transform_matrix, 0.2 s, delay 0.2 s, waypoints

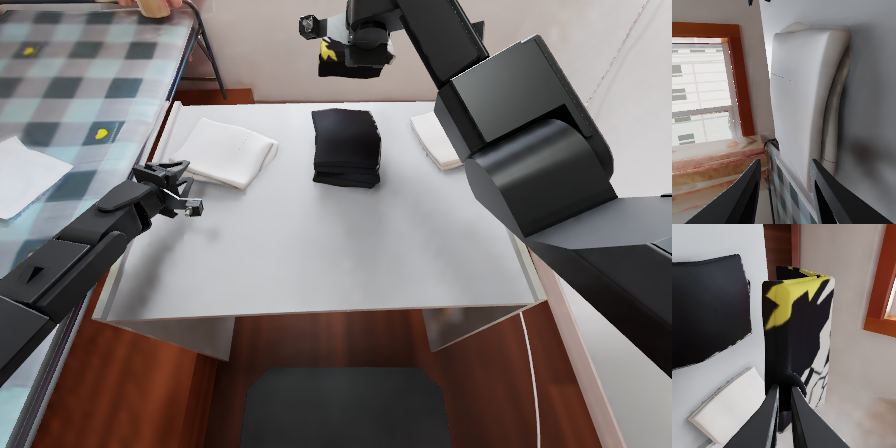R 778 -21 254, 67 0 -74, 74 -3 67, 9. L 636 349 75, 89 -32 -34, -31 12 -94, 39. Base. Camera 219 27 572, 50 0 -86, 0 -100 0
right matrix: 0.024 0.744 0.667 0.778 0.999 -0.033 0.000 -0.021 0.022 0.667 -0.745 0.254; gripper: 0.009
left matrix: -0.340 -0.313 0.887 0.636 -0.940 0.120 -0.318 0.349 -0.007 -0.942 -0.335 0.075; gripper: 0.039
base: 0.000 0.000 0.000

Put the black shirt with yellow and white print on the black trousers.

right matrix: -0.035 0.742 0.670 0.734 0.999 0.046 0.001 0.001 -0.030 0.669 -0.743 0.208; gripper: 0.000
left matrix: -0.333 -0.314 0.889 0.636 -0.943 0.113 -0.313 0.349 -0.002 -0.943 -0.334 0.075; gripper: 0.040
base: 0.000 0.000 0.002
